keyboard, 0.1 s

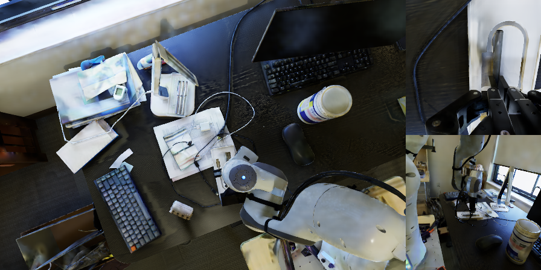R 102 1020 -50, 0 100 1, -98 0 -18, 9. Camera 1048, 0 100 8, 100 0 0

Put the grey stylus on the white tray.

> z13
